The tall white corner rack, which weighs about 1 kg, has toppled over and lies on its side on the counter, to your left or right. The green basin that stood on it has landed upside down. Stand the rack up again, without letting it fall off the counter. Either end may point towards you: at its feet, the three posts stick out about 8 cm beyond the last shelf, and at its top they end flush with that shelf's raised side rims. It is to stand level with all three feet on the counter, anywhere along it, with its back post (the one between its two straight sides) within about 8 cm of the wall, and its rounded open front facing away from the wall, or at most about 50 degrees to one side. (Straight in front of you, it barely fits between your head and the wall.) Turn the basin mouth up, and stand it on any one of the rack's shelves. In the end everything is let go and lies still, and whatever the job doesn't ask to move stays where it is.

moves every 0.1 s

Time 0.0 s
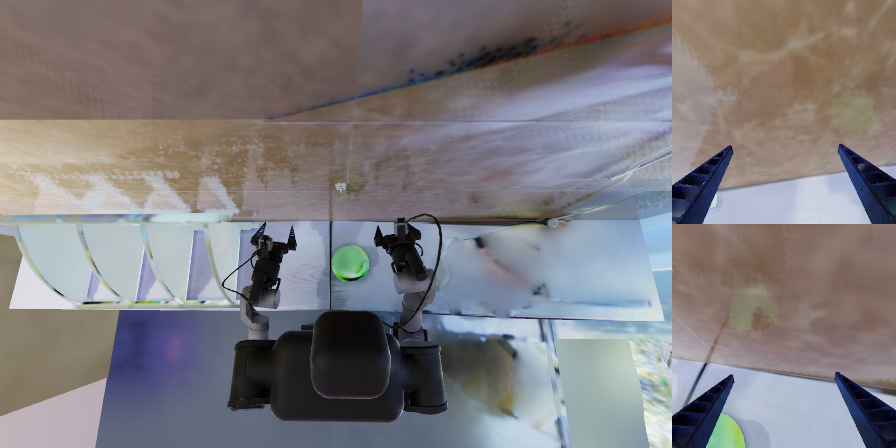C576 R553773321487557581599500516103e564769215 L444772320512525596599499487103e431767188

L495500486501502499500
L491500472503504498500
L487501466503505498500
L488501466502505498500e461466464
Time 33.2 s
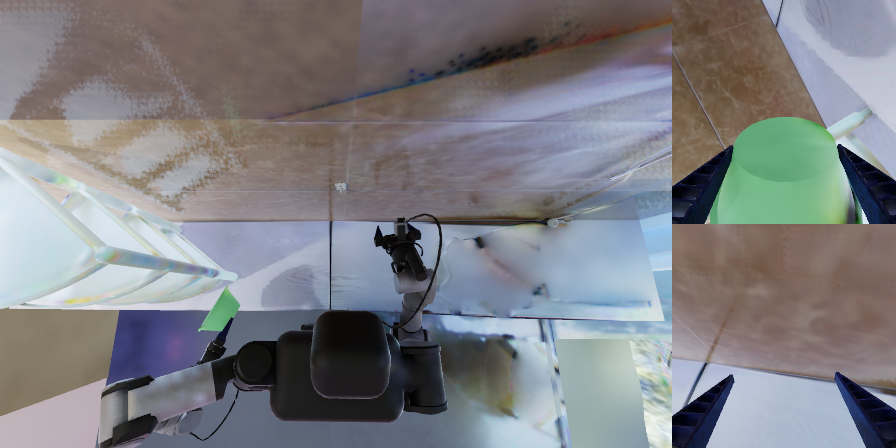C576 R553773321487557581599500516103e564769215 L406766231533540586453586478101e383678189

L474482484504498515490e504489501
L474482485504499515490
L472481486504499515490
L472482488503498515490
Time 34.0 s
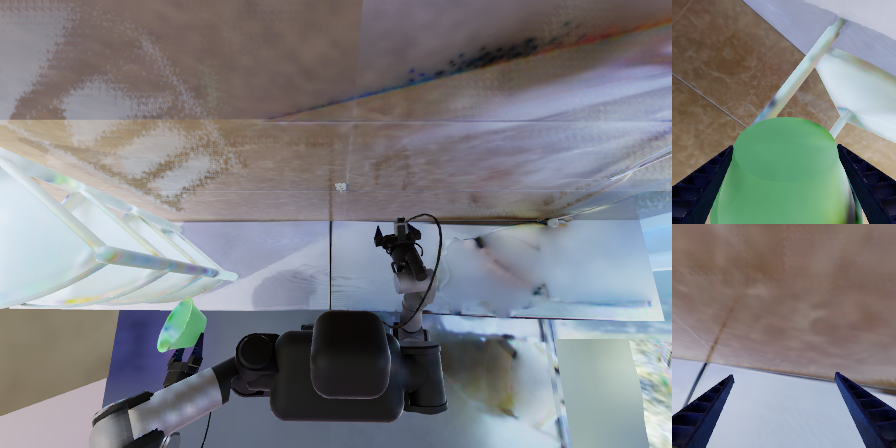C576 R553773321487557581599500516103e564769215 L383751222511540591422560483101e391668181

L469484495501499516490
L468485498501499516490e514491486
L467486500501499515490e514493484
L466488502501499515490
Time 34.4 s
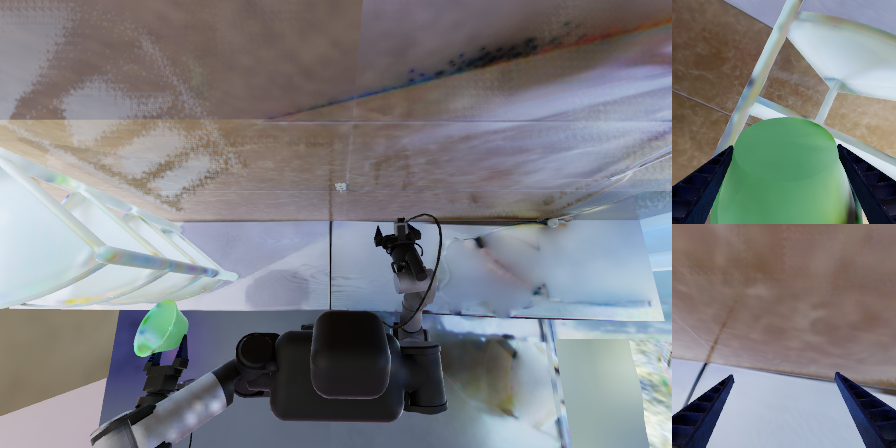C576 R553773321487557581599500516103e564769215 L369745221501540591410541483101e396664177

L466489504500499515490
L466490506499499515490
L466491506499499515490e505500492
L467492507499499514490e505502490
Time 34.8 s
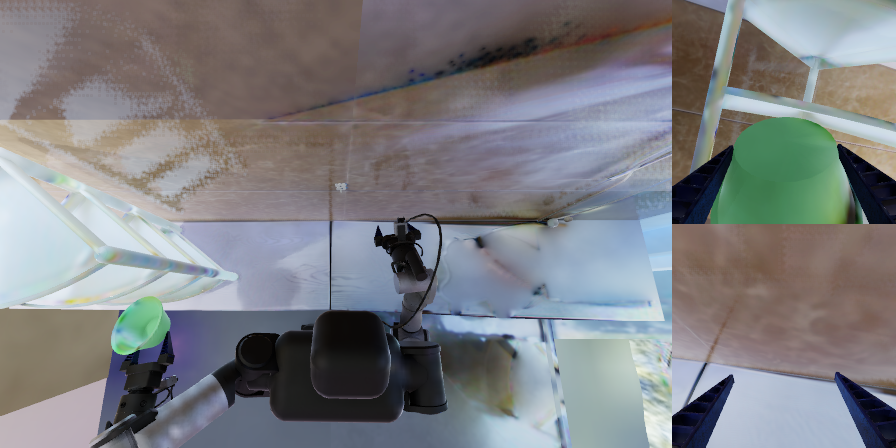C576 R553773321487557581599500516103e564769215 L355742224490541591404521481101e397664176

L466491508499499515490
L467492511499500514490
L468493512499500513490
L477498522498500508490
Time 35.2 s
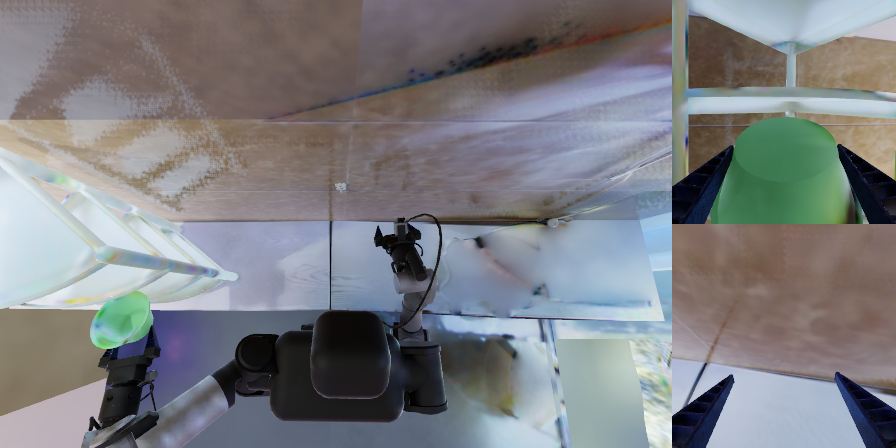C576 R553773321487557581599500516103e564769215 L342739229482540590402502479101e396665175

L484501530498500504490
L491503534498501501490e499498503
L493503534497500500490e500499501
L493500534498500500490
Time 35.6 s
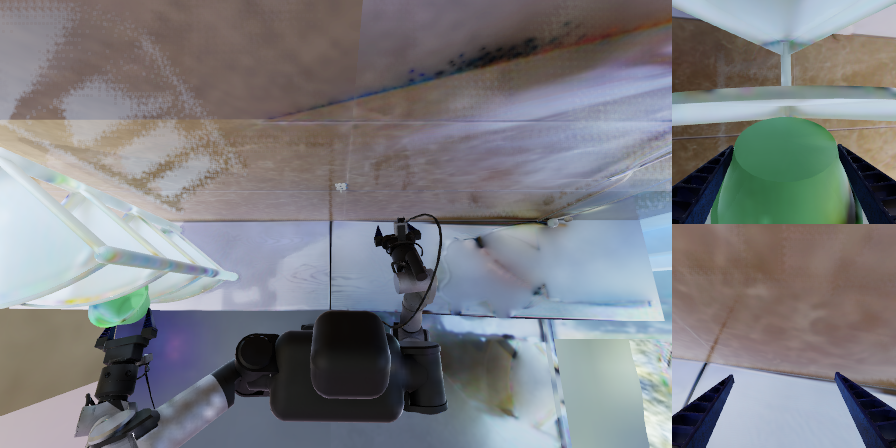C576 R553773321487557581599500516103e564769215 L338740242481543588402499479101e395665178

L494502534498501499490
L494504534498500499490
L494503534498500499490e496504502
L498502521e499506495
